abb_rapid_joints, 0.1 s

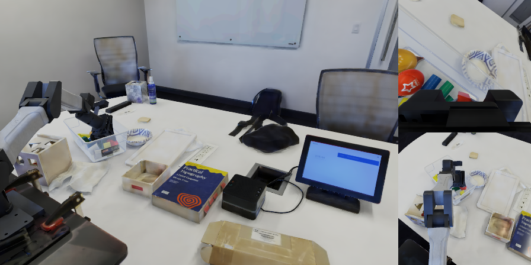R joints 32 170 139 -23 27 3, 559 264 51, 68 -12 -73, 21 -91 34, 28. Camera -145 -630 615, 77 45 -44, 50 -86 0
MoveAbsJ [32.3,170.4,138.8,-23.5,27.3,3.3], vmax, fine, tool0;
g_MoveTo 27.8;

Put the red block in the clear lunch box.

MoveAbsJ [32.1,169.8,138.7,-23.4,27.2,3.7], vmax, fine, tool0;
g_MoveTo 0.0;
